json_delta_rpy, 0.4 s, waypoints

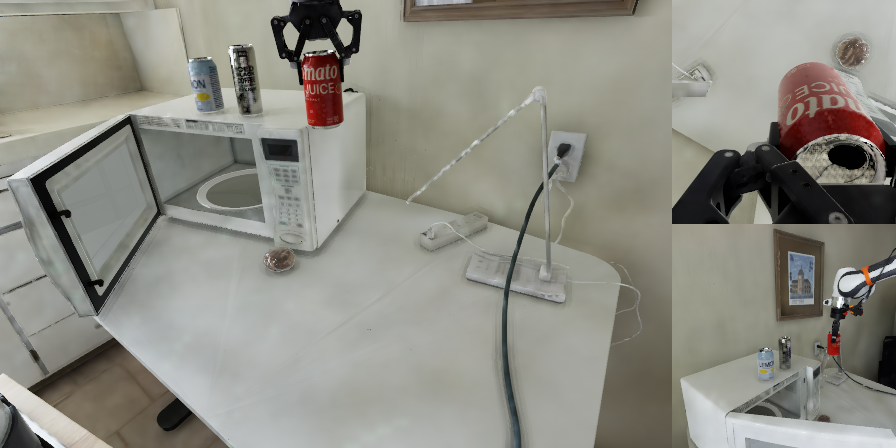R 589 -55 409, 12 4 -99, -45 89 -2, 65. Camera 10 -386 504, 76 42 -49, 46 -89 -5

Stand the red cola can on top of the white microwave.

{"arm": {"position": {"x": 96.0, "y": 106.3, "z": 16.5}, "rotation": {"roll": 1.1, "pitch": 0.8, "yaw": 13.1}}}
